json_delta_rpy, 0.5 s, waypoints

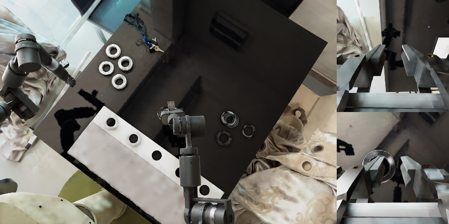R 563 -17 22, 25 23 -94, 66 -75 -1, 28. L 403 403 113, -4 -4 -100, 0 -100 4, 29. Camera 365 -145 1202, 16 11 -98, 58 -82 0

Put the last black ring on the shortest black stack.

{"right": {"position": {"x": 1.5, "y": 0.1, "z": -5.7}, "rotation": {"roll": 0.2, "pitch": 0.0, "yaw": 0.3}, "grip": 0.40}, "left": {"grip": 0.39}}
